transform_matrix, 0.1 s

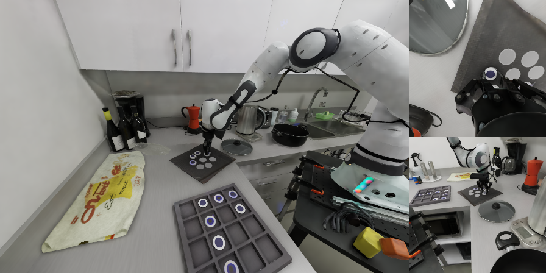R 670 57 22, 1 -1 -100, -25 97 -1, 35. Camera 299 654 498, 49 -74 -46, -83 -56 2
matrix: -0.968 -0.252 0.006 0.670 -0.252 0.968 -0.005 0.057 -0.004 -0.007 -1.000 0.022; gripper: 0.035

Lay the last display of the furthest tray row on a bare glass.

matrix: -0.969 -0.248 -0.002 0.670 -0.248 0.969 0.002 0.061 0.001 0.002 -1.000 0.030; gripper: 0.000
